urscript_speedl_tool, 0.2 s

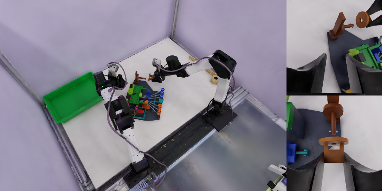R 65 969 793, -86 47 19, 21 -1 98, 36. L -135 920 726, 56 31 76, 83 -25 -51, 43. Camera 1055, 0 83 55, 100 0 0

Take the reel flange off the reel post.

speedl(in_tool([0.058, 0.042, -0.061, -0.13, -0.15, -0.18]), a=5) # right
rq_move(255) # right
speedl(in_tool([0.000, 0.000, 0.000, 0.00, 0.00, 0.00]), a=5) # left
rq_move(126) # left
